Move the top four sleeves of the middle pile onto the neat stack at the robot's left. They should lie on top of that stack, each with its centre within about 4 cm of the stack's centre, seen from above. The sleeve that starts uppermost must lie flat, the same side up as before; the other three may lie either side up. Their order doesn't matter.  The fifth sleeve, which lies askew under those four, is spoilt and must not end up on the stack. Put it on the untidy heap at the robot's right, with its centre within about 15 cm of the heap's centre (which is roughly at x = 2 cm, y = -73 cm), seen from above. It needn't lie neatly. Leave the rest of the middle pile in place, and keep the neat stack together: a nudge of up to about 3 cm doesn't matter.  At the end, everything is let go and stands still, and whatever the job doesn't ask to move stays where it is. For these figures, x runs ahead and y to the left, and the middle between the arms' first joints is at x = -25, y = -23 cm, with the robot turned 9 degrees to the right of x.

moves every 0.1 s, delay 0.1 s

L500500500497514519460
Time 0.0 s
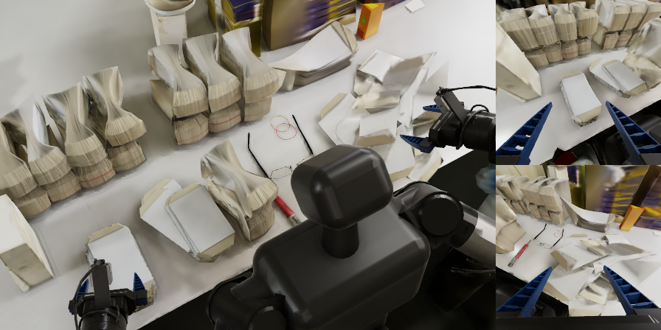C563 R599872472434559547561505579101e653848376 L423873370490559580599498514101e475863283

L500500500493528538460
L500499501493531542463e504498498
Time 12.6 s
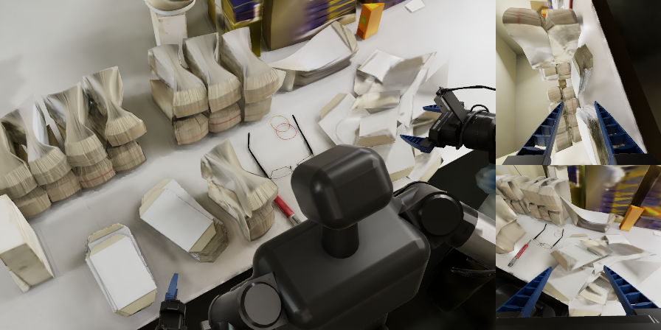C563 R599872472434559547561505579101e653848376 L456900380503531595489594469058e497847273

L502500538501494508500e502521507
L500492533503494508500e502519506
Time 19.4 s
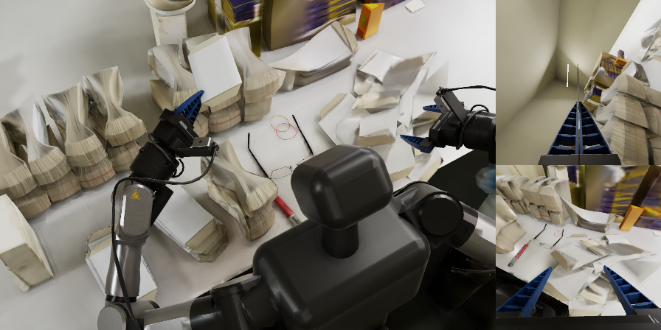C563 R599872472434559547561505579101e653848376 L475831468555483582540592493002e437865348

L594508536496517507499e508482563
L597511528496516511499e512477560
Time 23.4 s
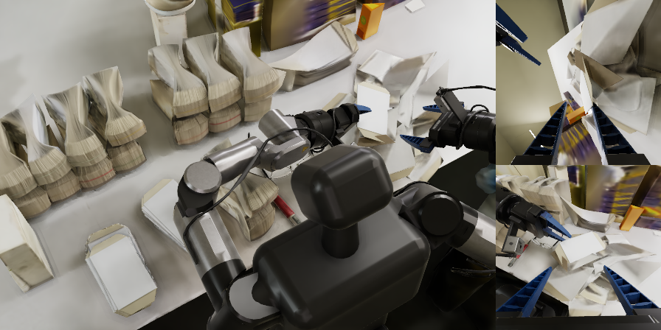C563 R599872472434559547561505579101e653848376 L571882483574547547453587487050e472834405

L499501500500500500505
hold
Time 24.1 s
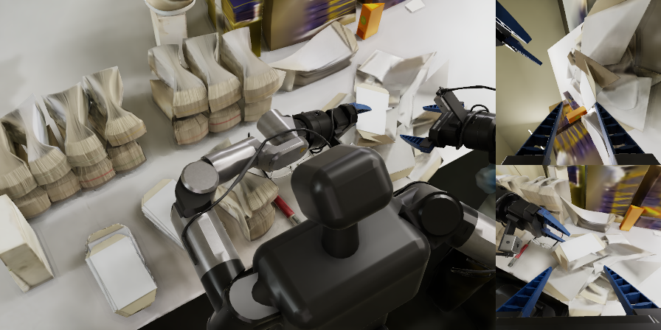C563 R599872472434559547561505579101e653848376 L568880482574547547453587487059e469832404

L483476492
L484468493
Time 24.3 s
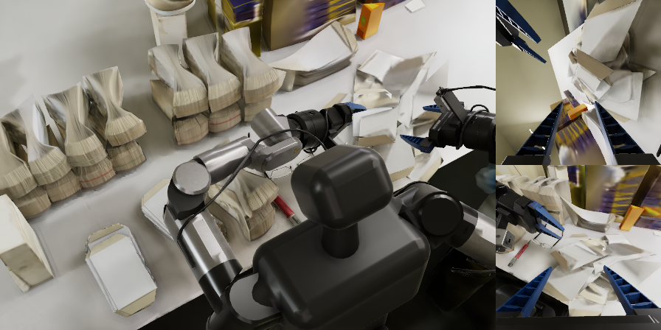C563 R599872472434559547561505579101e653848376 L565877480574548547453587487059e466830403

L484464494
L491476497
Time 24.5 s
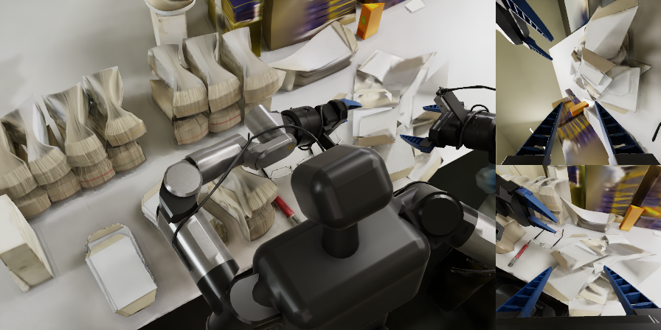C563 R599872472434559547561505579101e653848376 L561869479574548547453587487059e462826401

L498492499
L501501498
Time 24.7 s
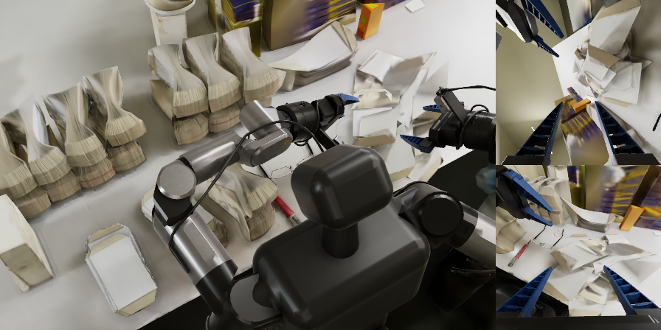C563 R599872472434559547561505579101e653848376 L560866479574547548453587487059e460825400

hold
hold
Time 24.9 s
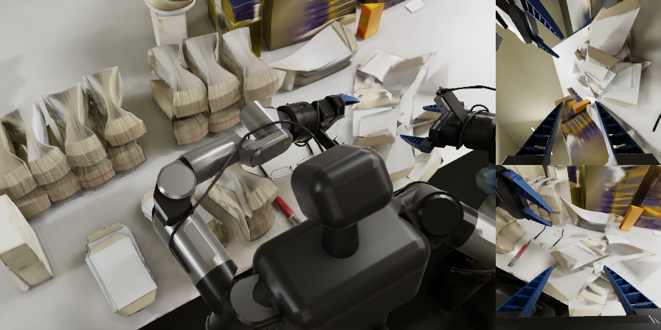C563 R599872472434559547561505579101e653848376 L560866479574547547453587487059e460825400

hold
hold
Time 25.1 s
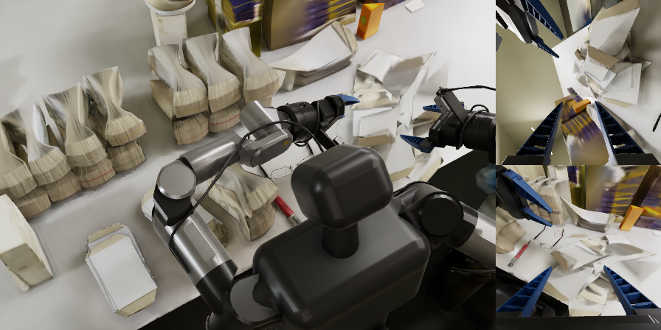C563 R599872472434559547561505579101e653848376 L560866479574547547453587487059e460825400

hold
hold
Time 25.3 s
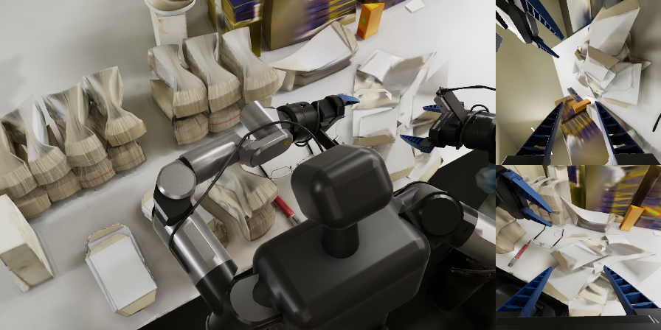C563 R599872472434559547561505579101e653848376 L560866479574547547453587487059e460825400

hold
hold
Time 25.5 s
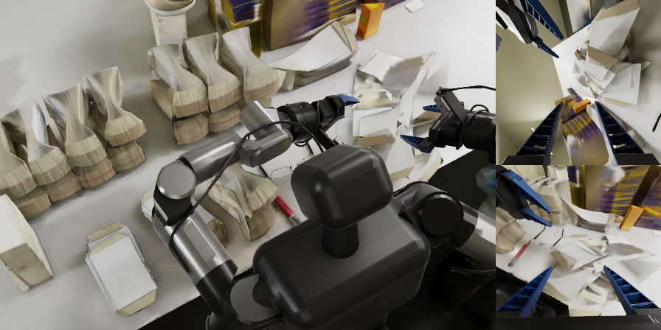C563 R599872472434559547561505579101e653848376 L560866479574547547453587487059e460825400

hold
hold
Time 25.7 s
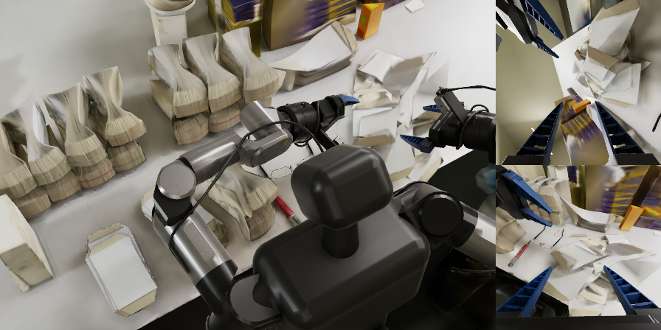C563 R599872472434559547561505579101e653848376 L560866479574547547453587487059e460825400

hold
hold
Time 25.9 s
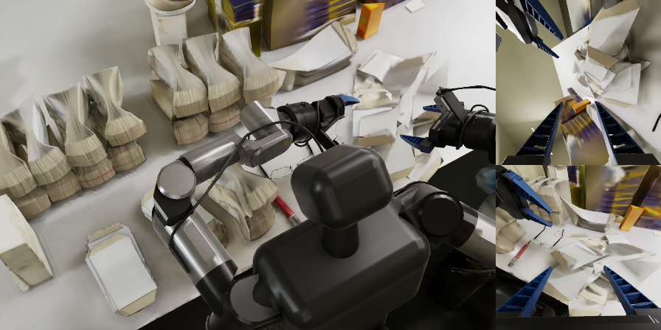C563 R599872472434559547561505579101e653848376 L560866479574547547453587487059e460825400

done
